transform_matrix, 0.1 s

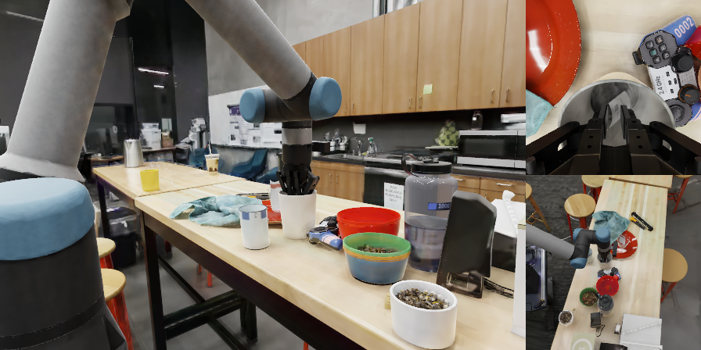R 579 33 89, 1 5 -100, -18 -98 -5, 16. Camera -105 -403 291, 77 61 -15, 62 -79 -5
matrix: 0.983 -0.181 0.010 0.579 -0.182 -0.982 0.050 0.033 0.000 -0.051 -0.999 0.089; gripper: 0.016

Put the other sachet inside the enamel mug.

matrix: 0.983 -0.181 -0.016 0.579 -0.182 -0.979 -0.093 0.025 0.001 0.094 -0.996 0.092
